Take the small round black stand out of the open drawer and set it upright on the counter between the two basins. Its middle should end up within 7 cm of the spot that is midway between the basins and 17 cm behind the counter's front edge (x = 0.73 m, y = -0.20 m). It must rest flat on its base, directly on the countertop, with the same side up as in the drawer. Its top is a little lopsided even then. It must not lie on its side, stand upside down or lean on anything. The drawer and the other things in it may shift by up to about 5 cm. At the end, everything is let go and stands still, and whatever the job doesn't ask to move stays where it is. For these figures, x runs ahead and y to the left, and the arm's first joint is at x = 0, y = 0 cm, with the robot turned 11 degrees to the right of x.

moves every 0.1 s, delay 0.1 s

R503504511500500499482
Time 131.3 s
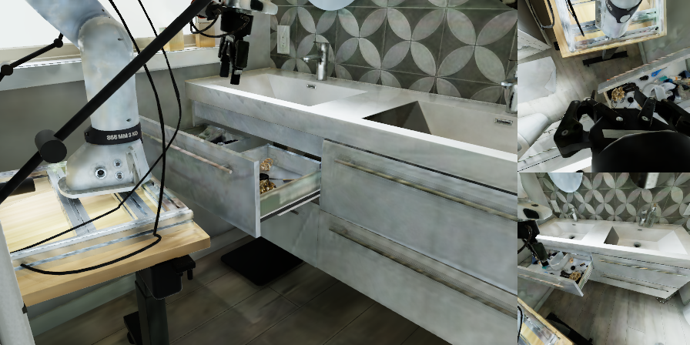C523 R479554517483598496465498594087e380451487

R507508521501499498482
R511515537501499497486
R514522548502499496500
R516531558503498494500
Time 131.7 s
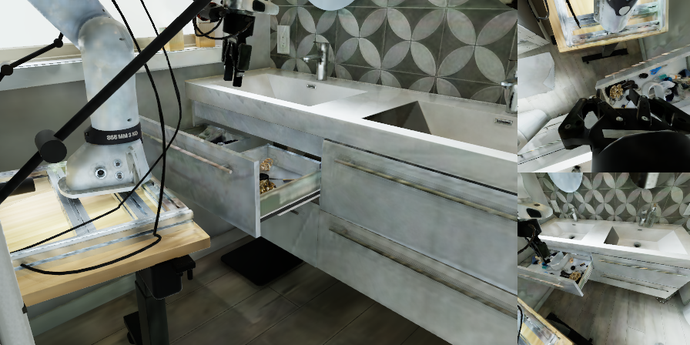C523 R481555523487599496462498593069e383450487

R518538563503498493500
R518545565504497491500
R518550565504497491500
R517555562505497490500
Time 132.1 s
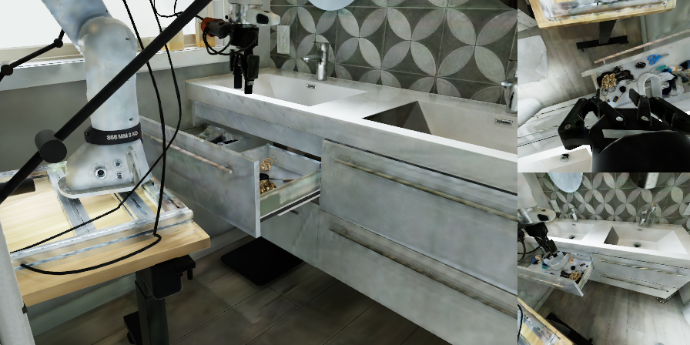C523 R488565542497600500458499591070e395446492

R516559560505497490500
R515564556505497491500
R514567553504497491500
R514572548504497493500
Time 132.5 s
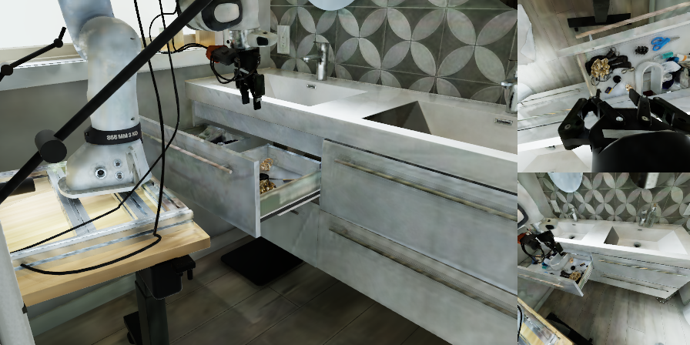C523 R493581560510599506452500588070e412444504

R514576544503498494500
R514579538502499496500
R513581534
R512576525
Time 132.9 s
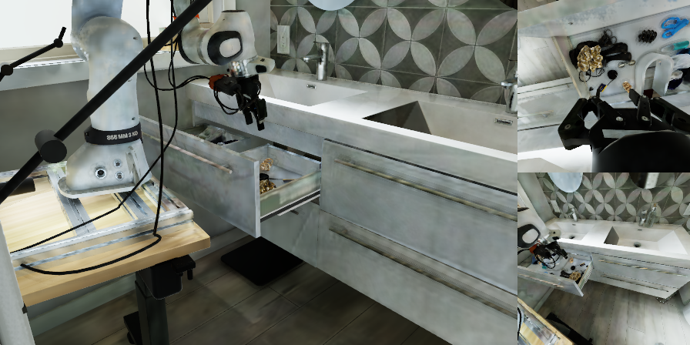C523 R496601572517598510449500586070e433450521

R512570518
R511557512
R509547507
R507536504
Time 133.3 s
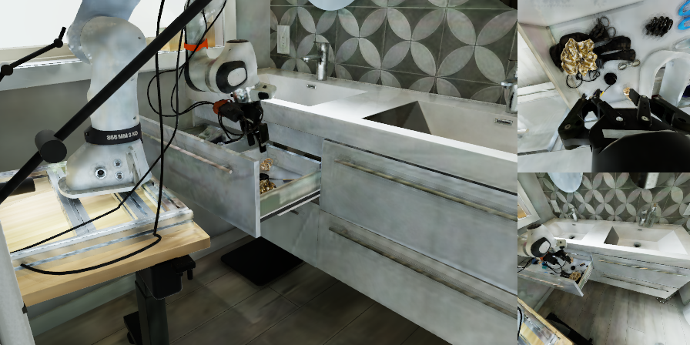C523 R497620578516598510449499586070e448461536

R506528502
R505517501
R504510500
R503504499
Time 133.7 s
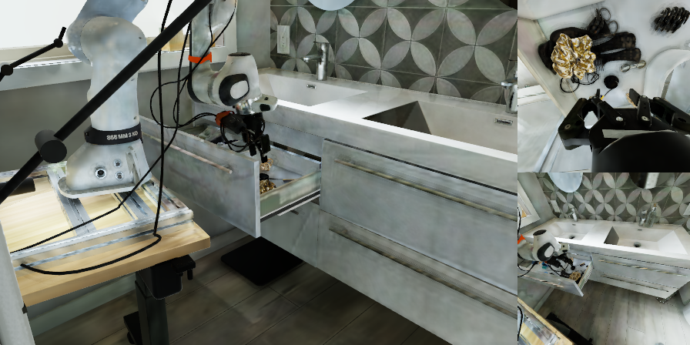C523 R499628579516598510449499586070e453468542

R502502498
R501501498
R500501498
R500501498
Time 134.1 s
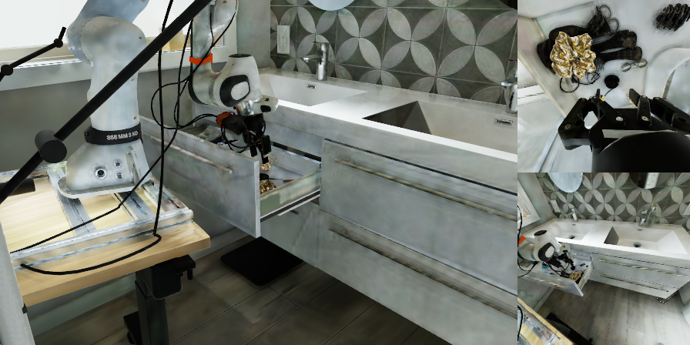C523 R499628579516598510450500586070e454469542

hold
hold
hold
hold
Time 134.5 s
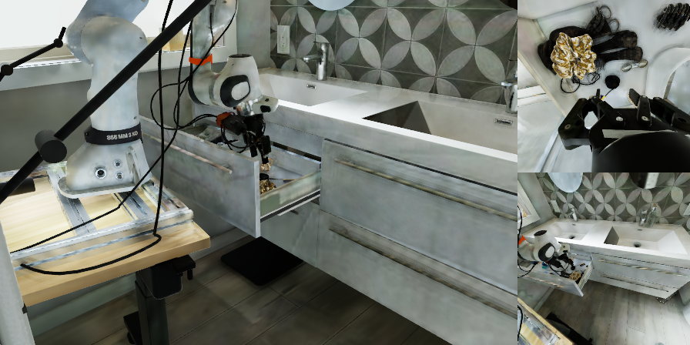C523 R499629578517598510450500587070e454469543

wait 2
R503510504500495500500
R507521507500490500500
R508530507500488500500
R509535504500488500500
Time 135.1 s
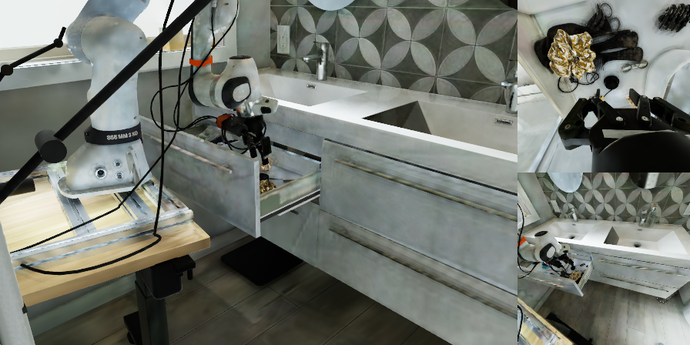C523 R499632580516598510446500584070e456472544

R507534503500488500500
R505527503500491500500
R504521504500493501500
R503517504501495500500
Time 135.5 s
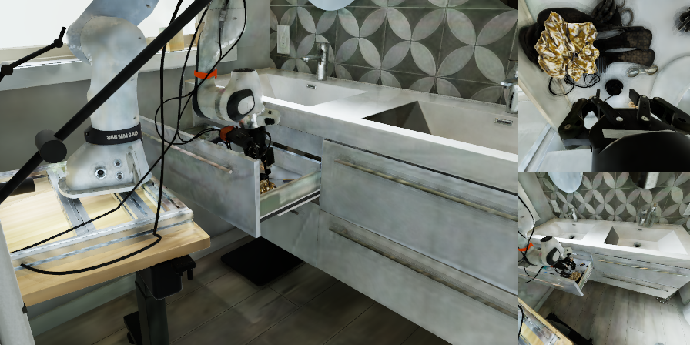C523 R500640579515598511440501580070e461479547

R503514504501496500500
R502512503501497500500
R502512502501497501500
R502511502
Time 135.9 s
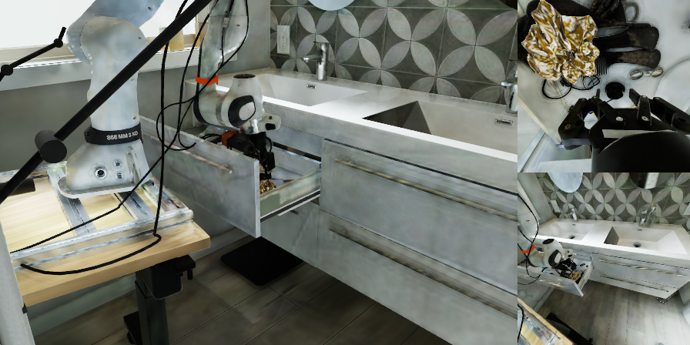C523 R501644580515598511439501579070e463483548

R502511502
R501509502
R500506503
R500504503
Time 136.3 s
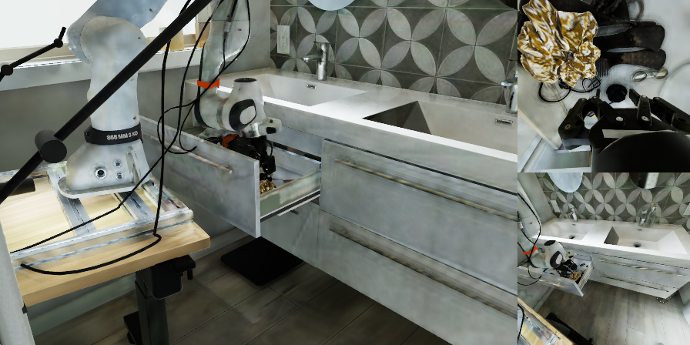C523 R501647580515598511439501579070e464485549

R500502503
R500501503
R500500502
hold
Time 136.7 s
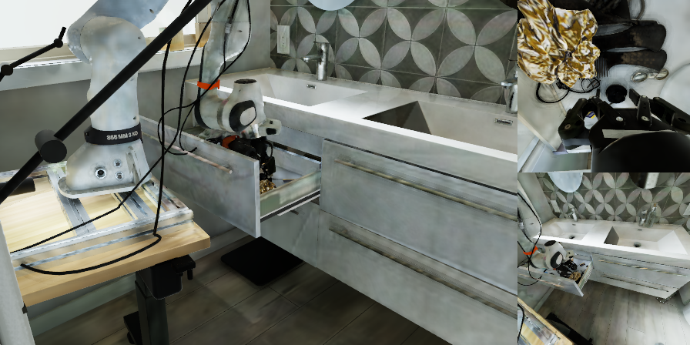C523 R501647580515598512438500578070e464486549

hold
hold
hold
hold
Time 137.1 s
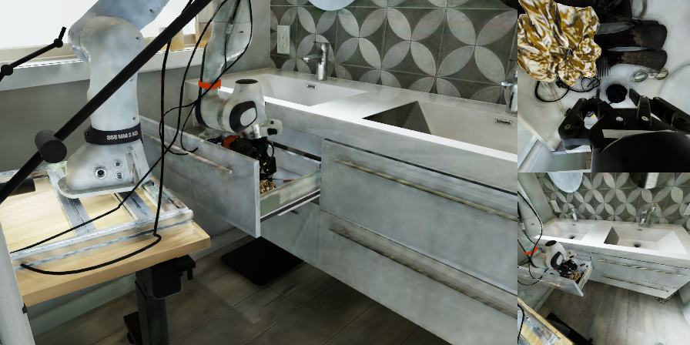C523 R501647580514598513437499577070e466486548

hold
hold
hold
hold
R500500500499501499460
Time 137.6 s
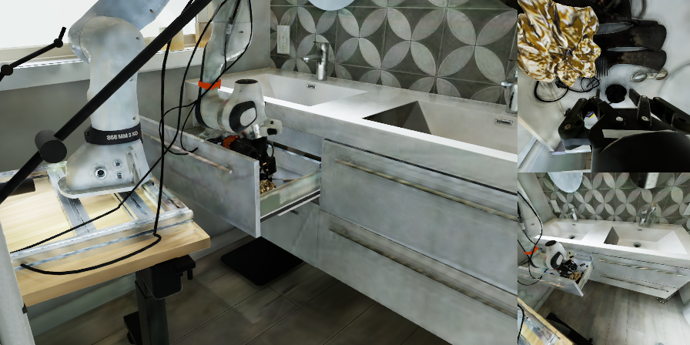C523 R501647580514598513437499577070e466486548

R500500500499500499460
R499500500499500500460
R500500500499500500460
R501500498499500500460
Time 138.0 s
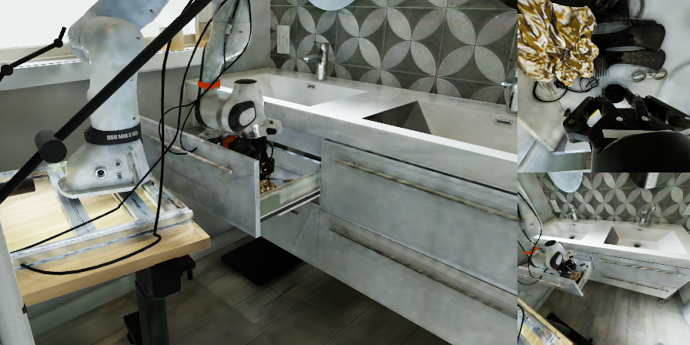C523 R501647581514598512437499578048e465486548

R501500498499500500460
R501500498499500500460
R501500498
R501500498
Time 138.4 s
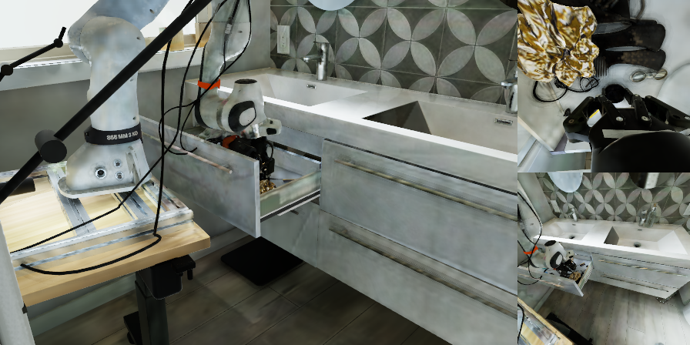C523 R501647581515598512437500578048e465486549

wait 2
R499490498
R498480497
R496464496
R494448495
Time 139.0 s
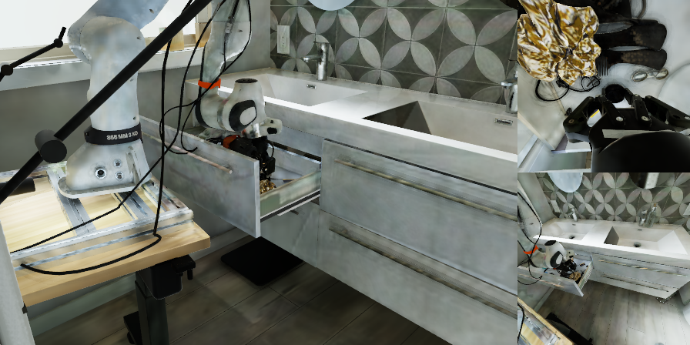C523 R502646580515598511437500578048e464484548

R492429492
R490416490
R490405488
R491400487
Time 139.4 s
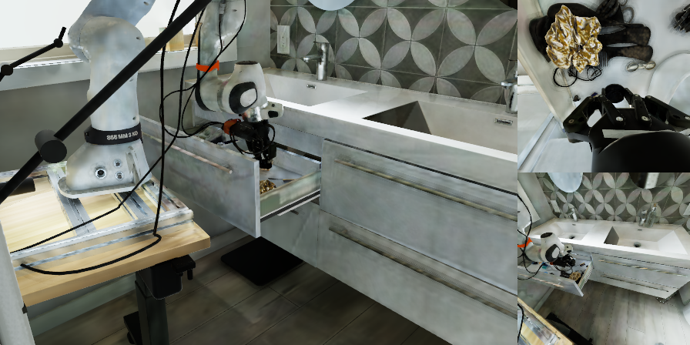C523 R503631580515598511438501578048e458472541

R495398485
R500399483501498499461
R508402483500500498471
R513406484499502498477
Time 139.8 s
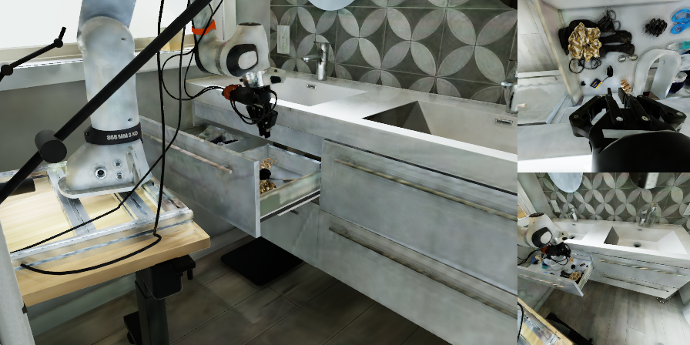C523 R504604580513598512439498579018e444454524

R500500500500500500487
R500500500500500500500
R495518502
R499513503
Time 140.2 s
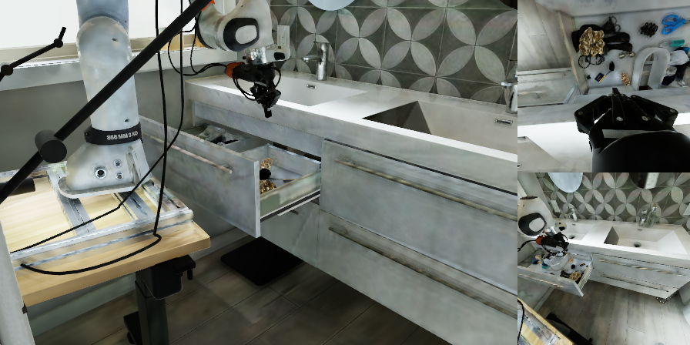C523 R505592577513599511439499579000e433448517

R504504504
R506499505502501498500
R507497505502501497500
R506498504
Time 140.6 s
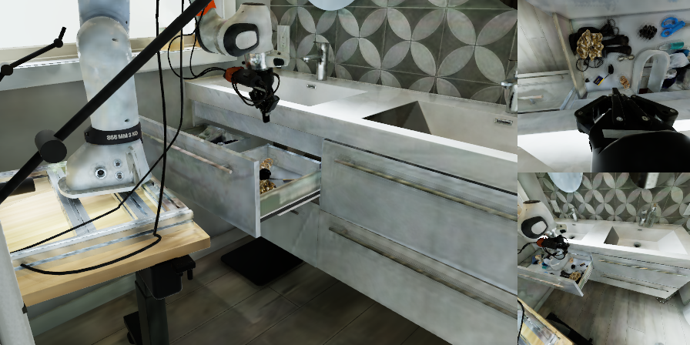C523 R505594577511599511439498579000e436449518

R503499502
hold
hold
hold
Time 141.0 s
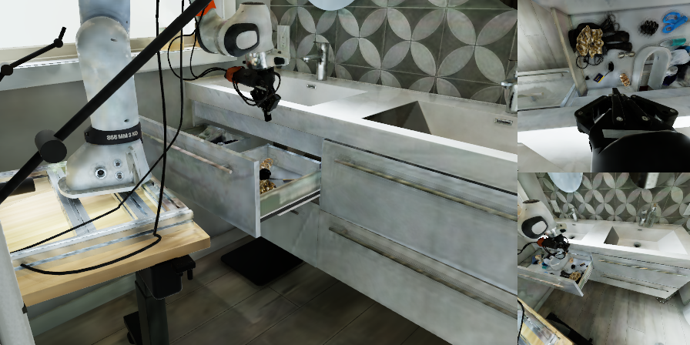C523 R506594578513598512440498580000e436449518

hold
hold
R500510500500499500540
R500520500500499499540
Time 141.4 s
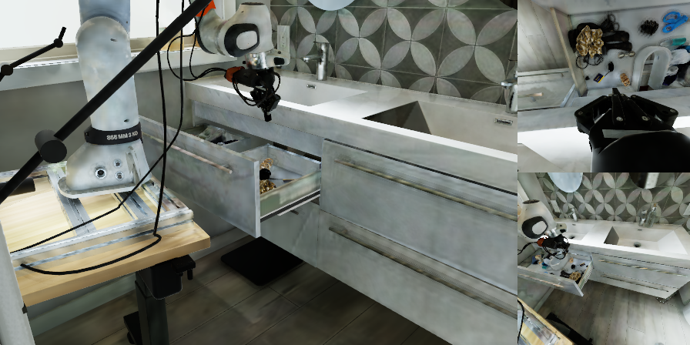C523 R506594578513598512440498580001e437450518

R499540501501500498540
R499556500501500498540
R497574501502500497540
R496585503502499497538
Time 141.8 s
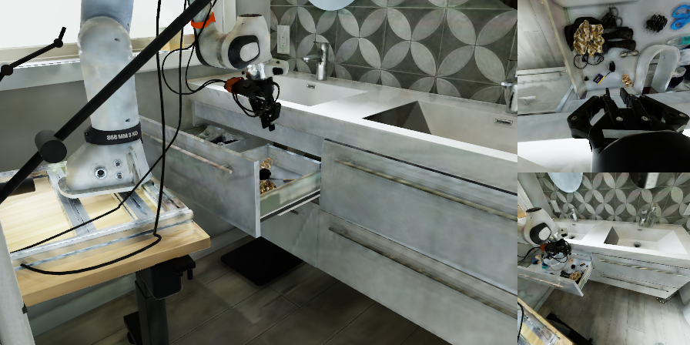C523 R506603579516598514439499579036e445454522

R499585504500499498529
R503582505499499499520
R509567505498500498511
R513555504
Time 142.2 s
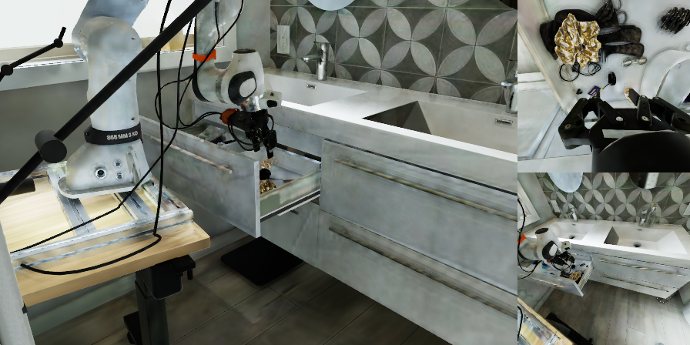C523 R502629580516597516439497579070e458470538

R513541501
R513530500
R512521498
R511515496
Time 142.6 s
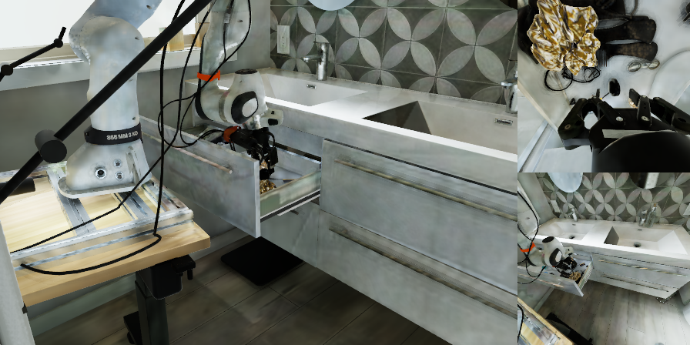C523 R503639581517597516438498579070e464480544

R512511493
R512508490
R513505488
R513503486
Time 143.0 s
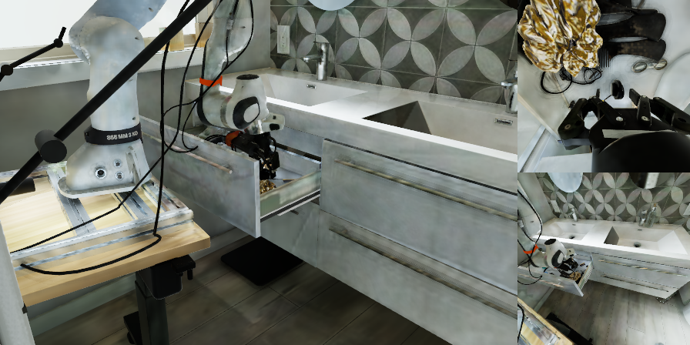C523 R505643581517597516439498579070e465483546

R514501485
R514501484
R514500484
R513500484498497499500
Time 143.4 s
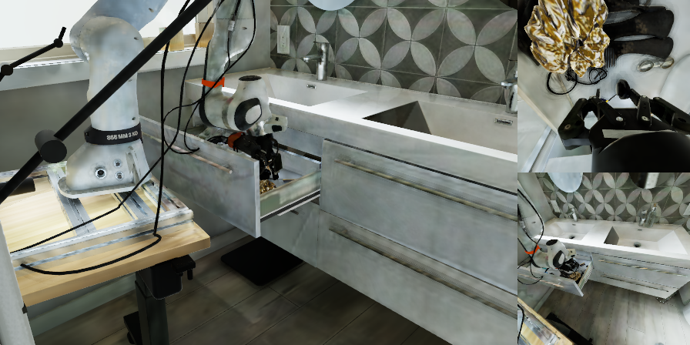C523 R507643579518597515441498581070e467484544

R510501487498497499500
R508501490498496499500
R505501493498496499500
R504501495498496499500
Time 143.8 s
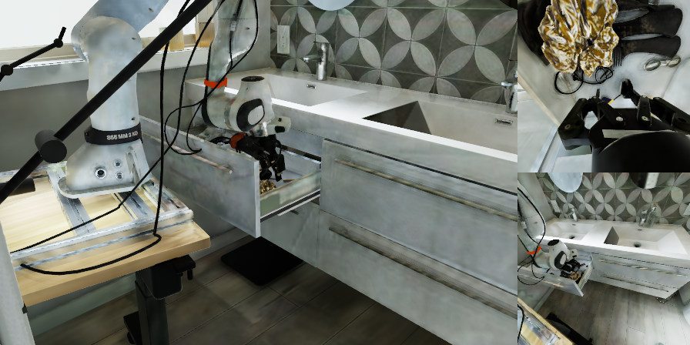C523 R509643576518597515441498581070e468484543

R503501495498496499500
R503501495498496499500
R503501495498497499500
R503501495
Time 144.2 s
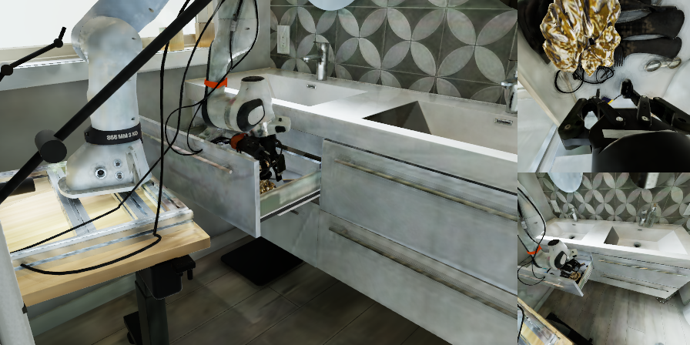C523 R510643576518597515439499579070e468484543

R503501496
R502500497
hold
hold
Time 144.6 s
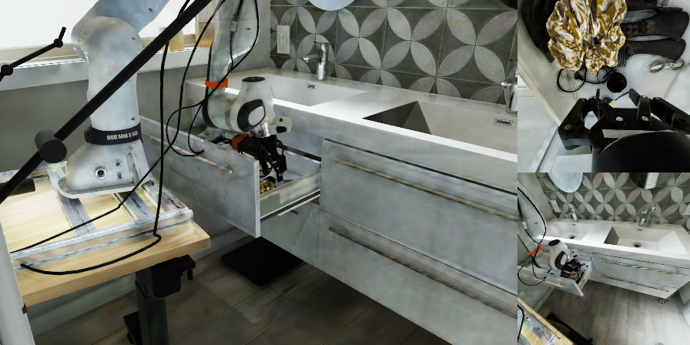C523 R510643575518597515438500579070e468484543

hold
hold
hold
hold
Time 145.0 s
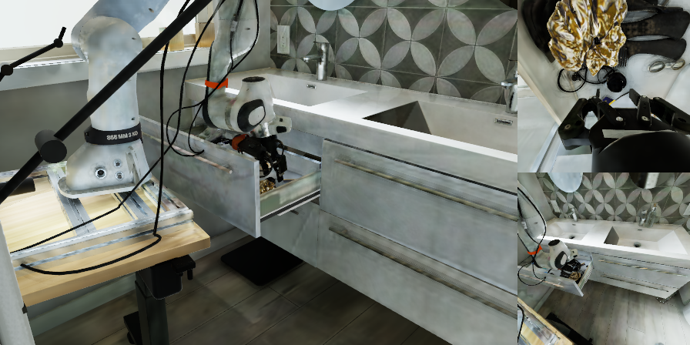C523 R510643575518597515438500579070e468484543

hold
hold
hold
hold
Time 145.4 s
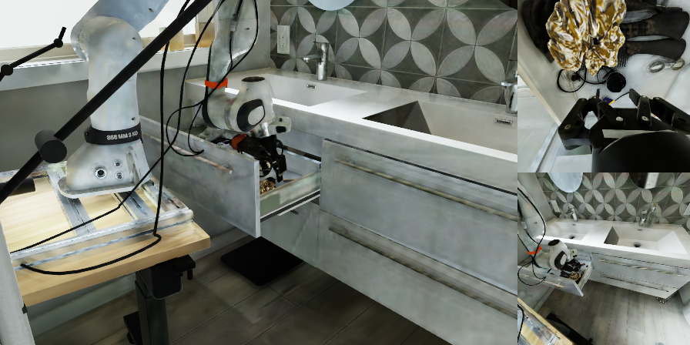C523 R510643575518597514438500579070e468484543

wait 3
R498501500500495501500
R496503499500489501500
R495503499500484501500
R494504499501482501500
R494505500501481502500
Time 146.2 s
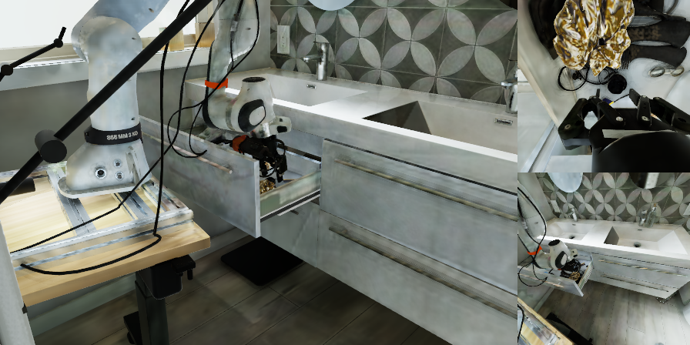C523 R510644574517597514431502572070e469484542

R494505501501481502500
R494506502501480502500
R495506503501480502500
R494506503501480502500
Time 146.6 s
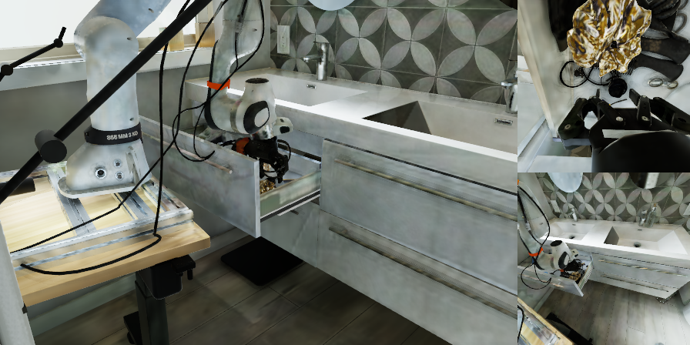C523 R508645573513598516418502558070e472484537

R495506503502480501500
R494506502502480501500
R493507502502481502500
R494506503502486502500
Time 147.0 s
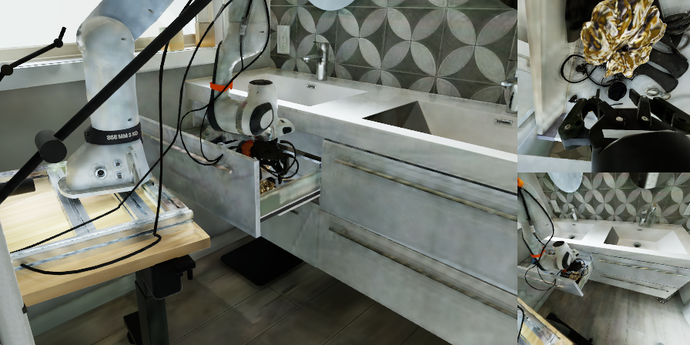C523 R507646572509598517409501540070e475485533

R496504504502492501500
R497503505502496501500
R496502507502497501500
R496502507502498501500
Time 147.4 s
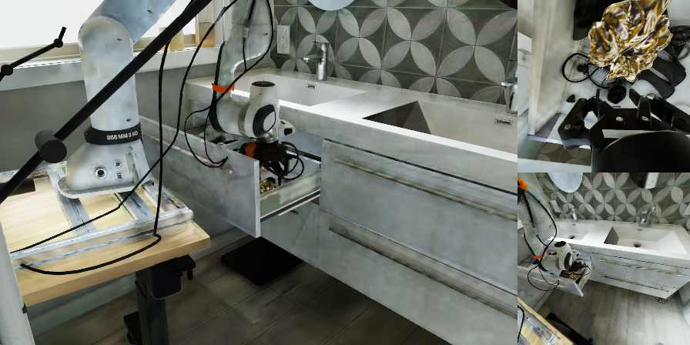C523 R507647571507598517406501533070e477486530

R497502506503498501500
R498502504
R499501502
hold
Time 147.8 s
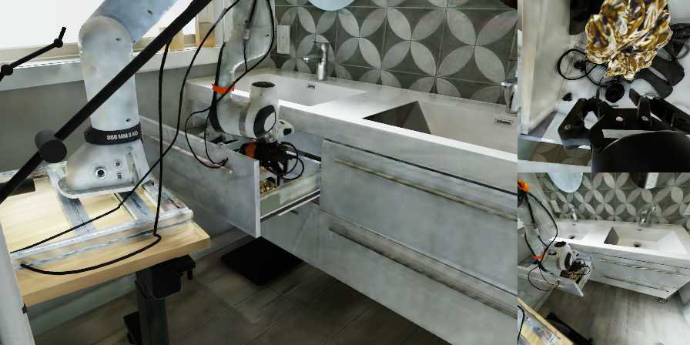C523 R506647573506598519405500531070e477486529

hold
R500499502
R500499502
hold
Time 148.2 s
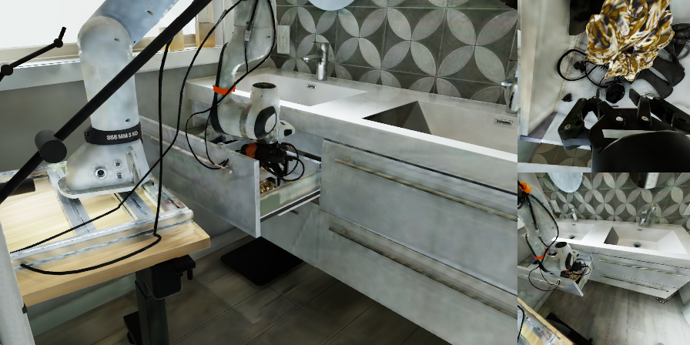C523 R506647573505598519405499531070e478487528

hold
hold
R500499500500501499460
R500500500500501500460
R499500499499501500460
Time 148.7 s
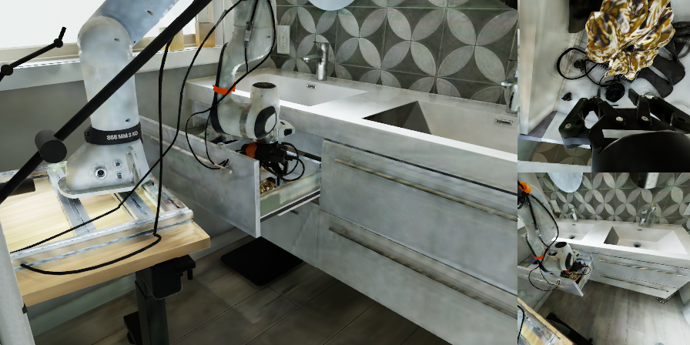C523 R506647573506598520405499531061e478487528

R499500499499501500460
R499500499499501500460
R499500499499501500460
R499500499499500500460
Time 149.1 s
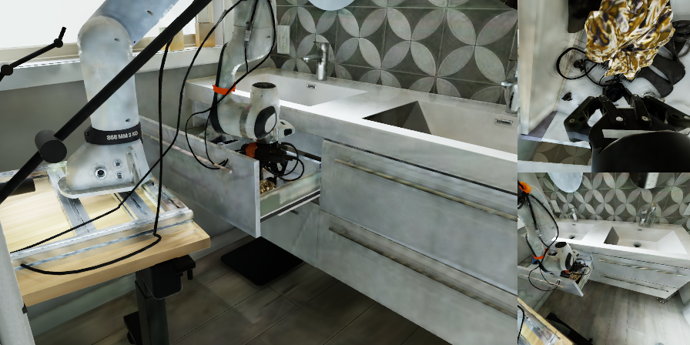C523 R506647573506598520405499531045e478487528

hold
hold
hold
hold
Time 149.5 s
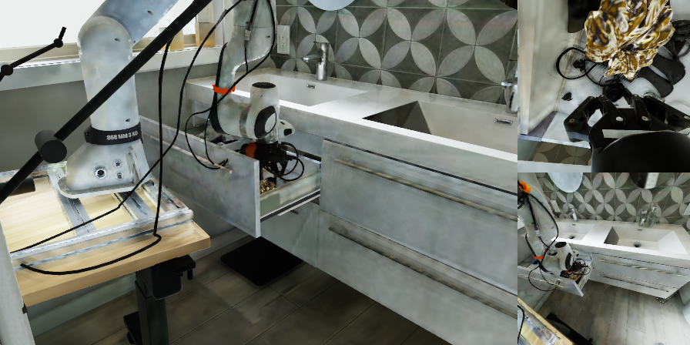C523 R506647574506598520405499531045e478487528

R499496498
R498492498
R498487497
R497482496
R498483497
R498485497
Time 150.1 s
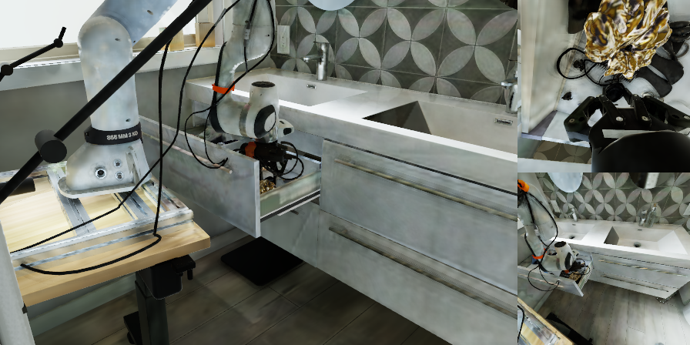C523 R506646573506598520405500531045e477486528

R498488497
R498490498
R499491498
R499492498
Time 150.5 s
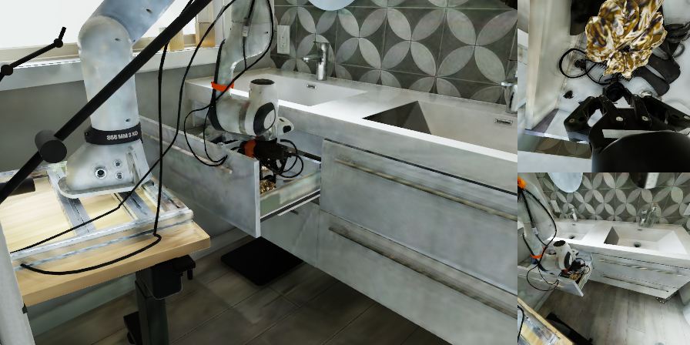C523 R506645573506598519405500531045e476484528

R500492498
R500494498
R500496499
hold
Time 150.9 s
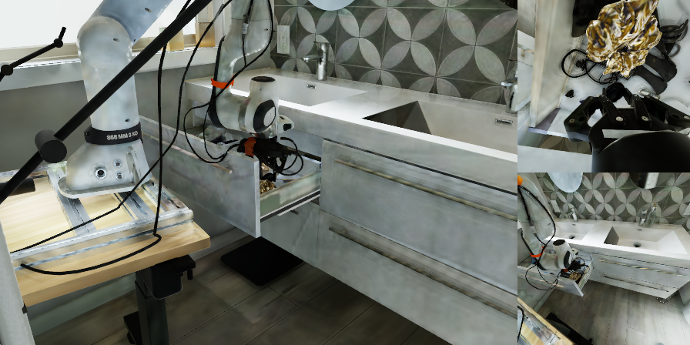C523 R506643573506598519405499532045e476483526

hold
R500502501
R500502501
R500502501
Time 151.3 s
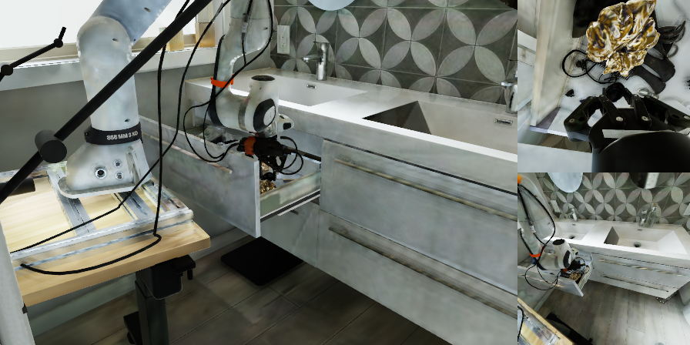C523 R505642573506598519405499532045e476482526

R500502501
R500502501
R501502500
R501502501
R501502501
R501502501
R501502501
R501502501
R501502500
R501502501
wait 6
